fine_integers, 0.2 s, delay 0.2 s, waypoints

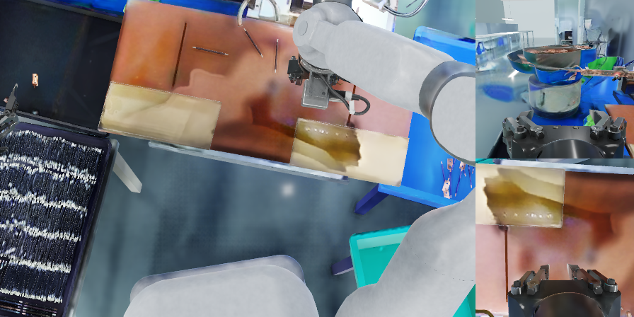R 492 -249 57, 14 -4 -99, 28 96 0, 28. L 541 326 154, 93 -25 -27, -26 -96 -1, 88. Camera 85 -47 1136, 25 -4 -97, -15 -99 0
49215,-24922,5681,4236,29621,-294,2776,54050,32610,15362,23657,-3219,17928,8780

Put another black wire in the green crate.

54617,-22725,4681,4198,29547,-292,2844,54050,32611,15362,23657,-3219,17928,8780
